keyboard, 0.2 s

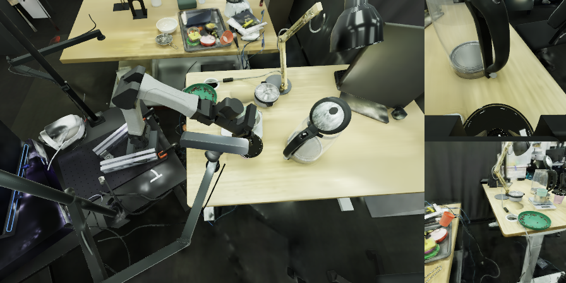R 150 715 372, 84 52 -19, -23 1 -97, 26. Camera 831, 0 89 46, 100 0 0

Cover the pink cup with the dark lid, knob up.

> r1 w1 x26
